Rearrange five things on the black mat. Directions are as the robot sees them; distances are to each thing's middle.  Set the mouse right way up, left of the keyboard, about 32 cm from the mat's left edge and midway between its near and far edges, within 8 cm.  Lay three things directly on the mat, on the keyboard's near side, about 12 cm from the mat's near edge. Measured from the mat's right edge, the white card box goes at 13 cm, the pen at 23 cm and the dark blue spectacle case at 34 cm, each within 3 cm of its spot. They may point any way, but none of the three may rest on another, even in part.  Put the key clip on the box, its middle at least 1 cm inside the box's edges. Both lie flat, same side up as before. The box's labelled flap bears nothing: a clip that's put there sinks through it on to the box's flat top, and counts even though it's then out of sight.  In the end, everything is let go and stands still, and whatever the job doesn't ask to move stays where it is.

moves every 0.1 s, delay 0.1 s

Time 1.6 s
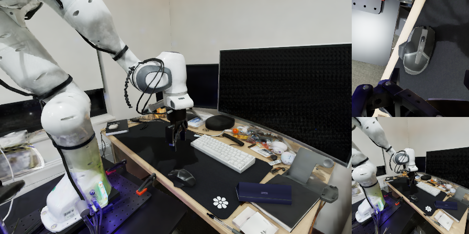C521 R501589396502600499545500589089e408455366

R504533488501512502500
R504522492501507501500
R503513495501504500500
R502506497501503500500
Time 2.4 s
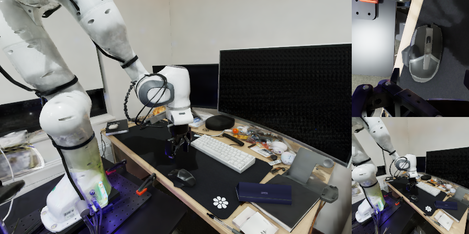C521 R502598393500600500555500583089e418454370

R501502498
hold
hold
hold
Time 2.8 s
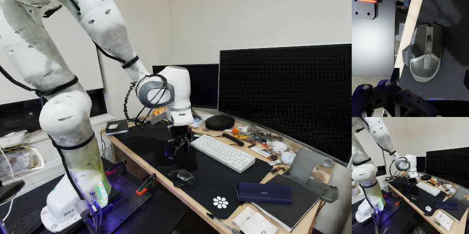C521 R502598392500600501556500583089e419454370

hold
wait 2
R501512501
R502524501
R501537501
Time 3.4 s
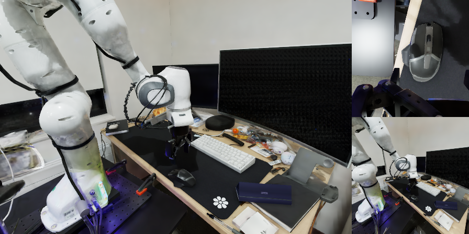C521 R503599392501600501556499583089e421454370

R500545500
R500544500
R500540501
R501533502499497501500
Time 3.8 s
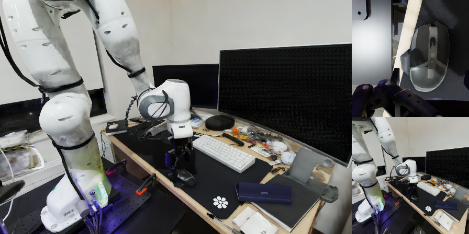C521 R502610392501600501558499581089e432456375

R503526503499497501500
R504519503499497501500
R505515504500497500500
R505509504500497500500
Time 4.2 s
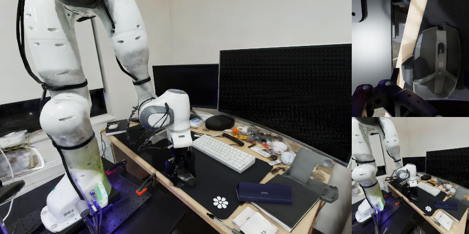C521 R502618391500600500558500581089e442458379

R504505504500497500500
R503502505500497500500
R503500505500497500500
R503500505500497500500
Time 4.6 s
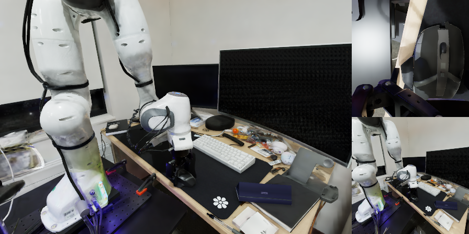C521 R502620391500600500559500581089e445459380

R503500505500497500500
R502500504500497500500
R501500502
hold
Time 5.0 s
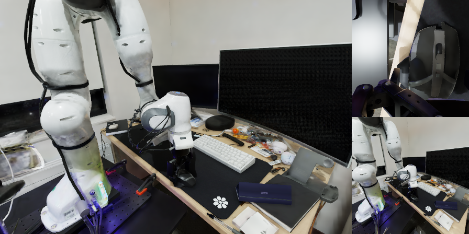C521 R503620392501600500557500582089e445459380

hold
hold
hold
hold
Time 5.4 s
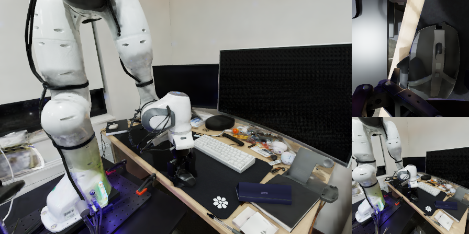C521 R503620392501600500556500583089e445459380

hold
R500500500500500501460
R500500500500500501460
R499500500500500501460
R499500500500500501460
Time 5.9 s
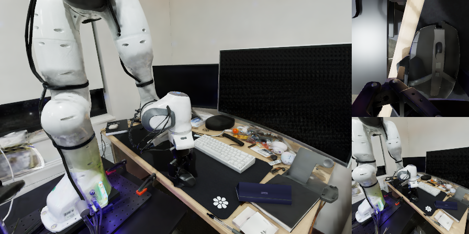C521 R503620392501600500556500583077e445459380

R499500500500500501460
R499500500500500500460
R499493500500500500460
R499486500500500500460
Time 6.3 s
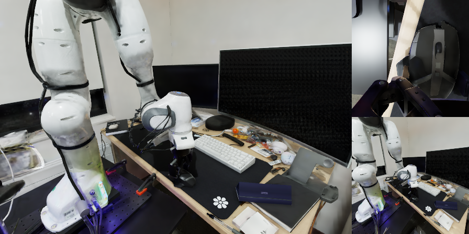C521 R503620392500600500556500583065e445459380

R499476500
R500467500
R501462500
R500460500
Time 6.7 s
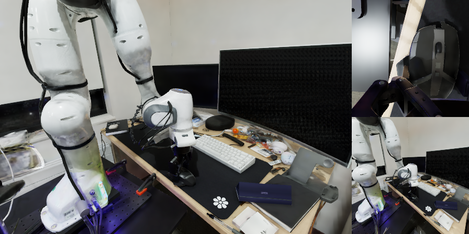C521 R503616392498600500555501584065e441458379

R499469500500502498490
R498478499500502498490
R497487498499502498490
R497492497499502498490
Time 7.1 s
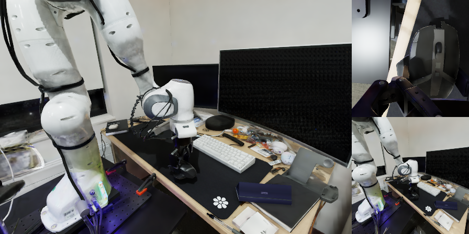C521 R504609393498600501555500584065e433456375

R497495497499502498490
R497495497499502498490
R497495497
R498495498
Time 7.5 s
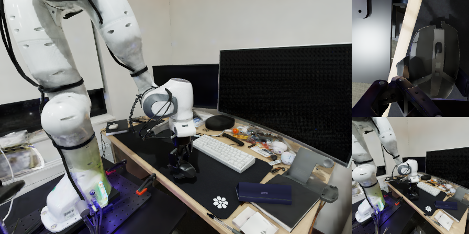C521 R503609393499600500555501583065e432455375

R499496498
R500498498
hold
R501501499
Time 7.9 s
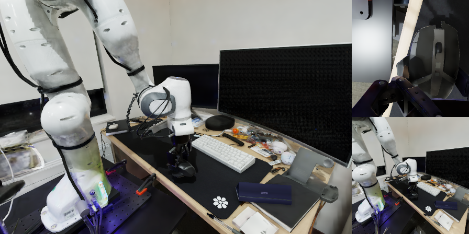C521 R502607392500600500556500583065e429455373

R501502500
R501502500
R501502500
R501502500
R501502500
R501502500
R501502500
R497501515500497500490
R493499530500495500490
R487497552500487500490
R482496568500482500490
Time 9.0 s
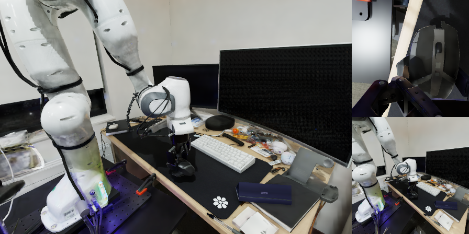C521 R502607395500600500553500585065e429455374

R478495581501476500490
R477494587501472501490
R477495589501468501490
R477497589500464502490
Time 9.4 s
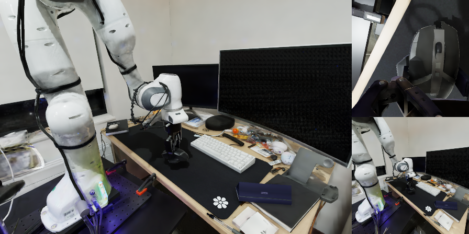C521 R496606414502600499534500594065e428455377

R477500588500462503490
R477502588500460503490
R477503589500460503490
R476503589499460503490
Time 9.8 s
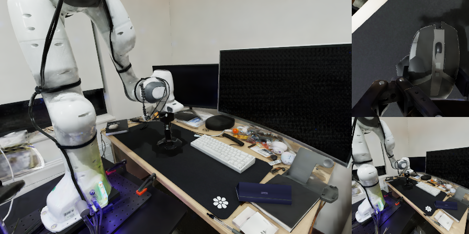C521 R488605442503600500492500600065e431456385

R476504590499462503490
R476504590499463503490
R479507583498468503490
R482511576498472502490
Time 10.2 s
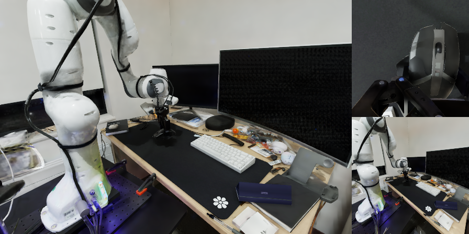C521 R481605467502600501456500590065e435459395

R486518560498478502490
R489524548498483502490
R493527531498489502490
R496528520499493502490
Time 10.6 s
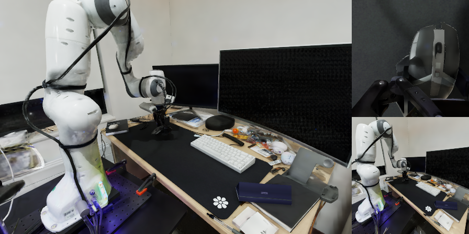C521 R477609483501600501439500579065e441464405

R498524514500495501490
R499519512501496500490
R500513510501497500490
R500509509
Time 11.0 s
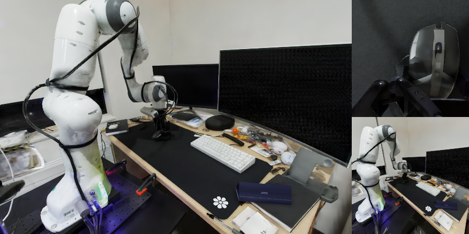C521 R476616485499600499436500577065e445468410

R500506509
R500506509
R500506509
R499506509
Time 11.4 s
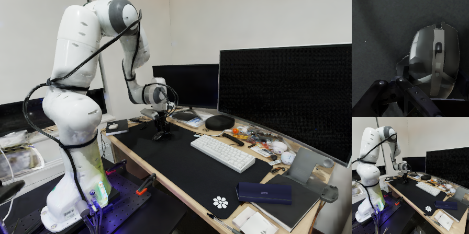C521 R476619485499600499436500577065e446469412

R499504509
R499502509
R499501509
R499501508
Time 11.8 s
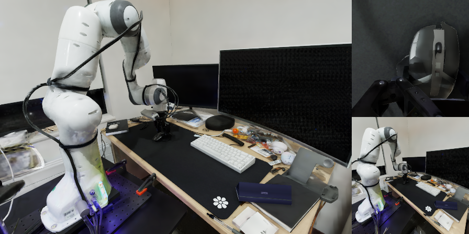C521 R476620486499600500436500577065e447470412

R499501507
R499500505
R500500502
hold
